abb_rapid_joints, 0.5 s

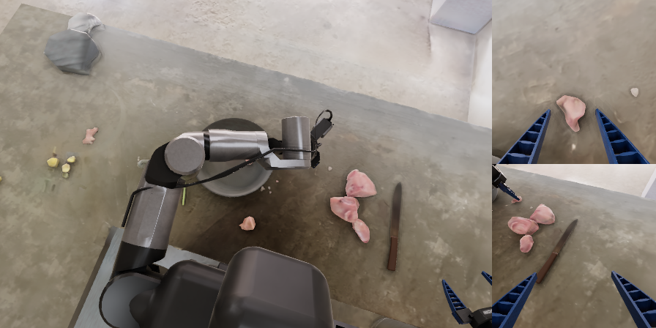R joints 43 -58 -68 -96 57 -80 30, 237 -513 159, 70 38 -60, 47 -88 -1, 101. L joints -101 28 -84 -74 -97 -63 -137, 489 -58 32, 35 -16 -92, -43 -91 0, 62. Camera 135 25 931, 28 9 -96, 30 -95 0
T_ROB_R: MoveAbsJ [43.3,-57.8,-67.7,-96.5,57.0,-80.4,29.9], vmax, fine, tool0;
T_ROB_R: g_MoveTo 101.0;
T_ROB_L: MoveAbsJ [-101.2,28.2,-83.6,-73.5,-97.2,-62.8,-137.0], vmax, fine, tool0;
T_ROB_L: g_MoveTo 61.7;

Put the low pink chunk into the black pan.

T_ROB_R: g_MoveTo 100.3;
T_ROB_L: MoveAbsJ [-99.5,27.6,-84.5,-73.2,-98.2,-61.2,-137.4], vmax, fine, tool0;
T_ROB_L: g_MoveTo 32.4;
